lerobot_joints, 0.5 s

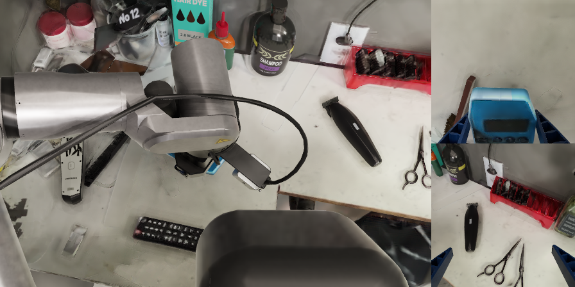R joints 21 -72 -72 -117 74 -79 78, 345 -410 233, 76 31 -57, 39 -92 2, 101. L joints -122 51 -89 -104 -74 -74 -46, 377 38 89, 21 -3 -98, -81 56 -19, 59. Camera 3 41 831, 47 -3 -88, -1 -100 3
{"right_j1.pos": 21.0, "right_j2.pos": -71.7, "right_j3.pos": -71.8, "right_j4.pos": -117.3, "right_j5.pos": 73.5, "right_j6.pos": -79.2, "right_j7.pos": 77.8, "right_grip.pos": 100, "left_j1.pos": -122.2, "left_j2.pos": 50.7, "left_j3.pos": -89.0, "left_j4.pos": -104.3, "left_j5.pos": -74.2, "left_j6.pos": -74.2, "left_j7.pos": -45.7, "left_grip.pos": 59}

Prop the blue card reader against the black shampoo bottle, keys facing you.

{"right_j1.pos": 21.0, "right_j2.pos": -71.7, "right_j3.pos": -71.8, "right_j4.pos": -117.3, "right_j5.pos": 73.5, "right_j6.pos": -79.2, "right_j7.pos": 77.8, "right_grip.pos": 100, "left_j1.pos": -117.4, "left_j2.pos": 53.2, "left_j3.pos": -84.7, "left_j4.pos": -100.3, "left_j5.pos": -77.8, "left_j6.pos": -67.2, "left_j7.pos": -63.7, "left_grip.pos": 18}
